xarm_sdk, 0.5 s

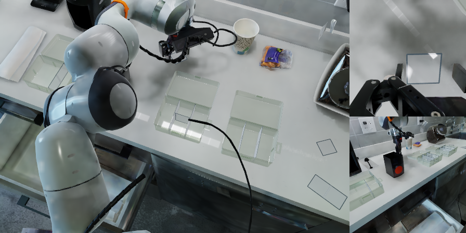R 729 -96 15, -2 1 -100, -53 85 2, 68. Camera -1 -151 962, 45 4 -89, 9 -100 0
arm.set_servo_cartesian([728.8, -95.7, 15.4, 178.8, -0.8, -147.9])
arm.set_gripper_position(692)

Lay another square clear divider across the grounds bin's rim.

arm.set_servo_cartesian([732.7, -98.6, 7.0, 180.0, 0.2, -146.9])
arm.set_gripper_position(647)
